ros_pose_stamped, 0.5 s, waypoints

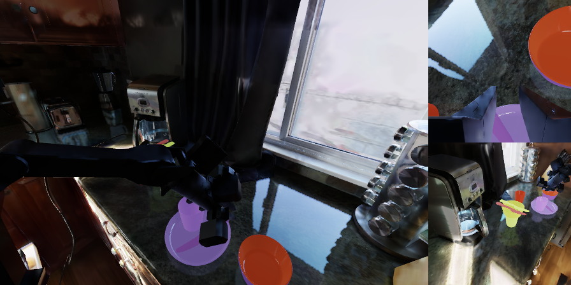R 411 -223 108, 54 -39 -74, -77 -59 -25, 20. Camera 139 -385 478, 68 57 -47, 65 -76 2
pose: {position: {x: 0.4110, y: -0.2228, z: 0.1078}, orientation: {x: 0.818, y: -0.450, z: 0.356, w: 0.044}}
gripper: {position: 0.0202}

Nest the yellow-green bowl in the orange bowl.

pose: {position: {x: 0.4256, y: 0.0139, z: 0.1518}, orientation: {x: 0.931, y: -0.210, z: 0.293, w: -0.066}}
gripper: {position: 0.0197}
